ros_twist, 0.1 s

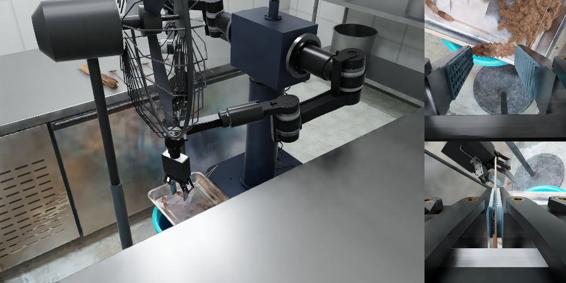R 417 -30 741, 40 68 -61, 31 -73 -61, 1. L 528 138 543, -9 -10 -99, -41 91 -5, 45. Camera 1024 1099 1522, -46 -69 -56, -83 56 0

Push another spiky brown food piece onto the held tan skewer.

right_twist: {linear: {x: 0.000, y: 0.000, z: 0.000}, angular: {x: 0.00, y: 0.00, z: 0.00}}
right_gripper: {position: 0.000}
left_twist: {linear: {x: 0.015, y: 0.009, z: 0.056}, angular: {x: 0.02, y: -0.04, z: 0.25}}
left_gripper: {position: 0.045}
